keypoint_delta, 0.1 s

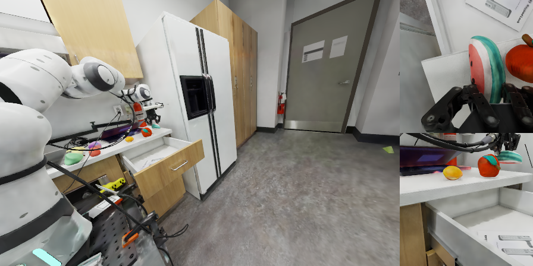R -425 195 947, 6 99 -9, -83 0 -56, 37. Camera 452, -5 31 95, 99 15 0

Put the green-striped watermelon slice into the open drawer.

R532510448468500479530500520
